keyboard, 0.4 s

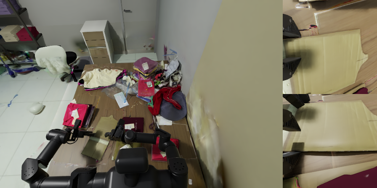R -325 1162 463, -56 81 17, 77 58 -25, 46. L -480 1165 498, 43 84 32, 87 -28 -41, 46. Camera 1187, -2 77 64, 100 3 0

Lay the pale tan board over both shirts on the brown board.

R> a4 r21 x1 L> d4 r23 s2 x1
